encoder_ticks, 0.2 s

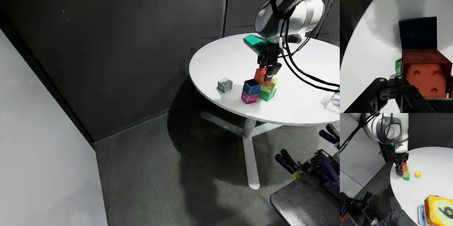R joints 13 35 -20 -117 21 148 87, 585 -80 134, 0 1 -100, 95 -31 0, 49. Camera 134 551 614, 67 -23 -70, -43 -90 -11
2194,2444,1821,714,2288,3729,3042,49

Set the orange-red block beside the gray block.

2199,2424,1811,731,2265,3692,3018,9
